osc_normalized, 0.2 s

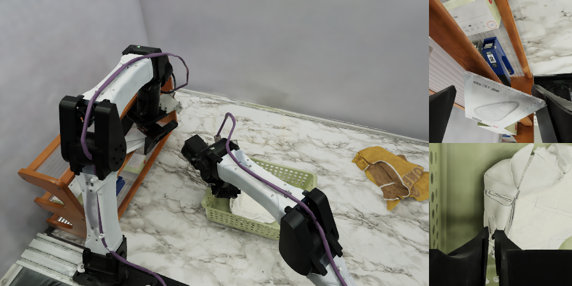R 314 94 42, 50 -17 -85, 17 -94 29, 9. L 318 383 172, -10 18 -98, -33 -93 -14, 89. Camera -109 10 753, 63 21 -75, 32 -95 0

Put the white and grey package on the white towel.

[0.000, 0.000, 0.000, 0.000, 0.000, 0.000, 1.00, 0.003, 0.001, 0.001, 0.000, 0.000, 0.000, -1.00]
